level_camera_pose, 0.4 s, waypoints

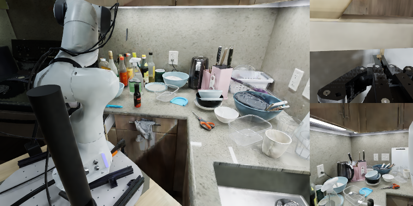R -446 650 885, -21 98 4, -97 -21 9, 6. Camera 544, 0 47 88, 100 0 0
R388662471479598504403479509006

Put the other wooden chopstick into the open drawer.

R388662471480598504403480509000
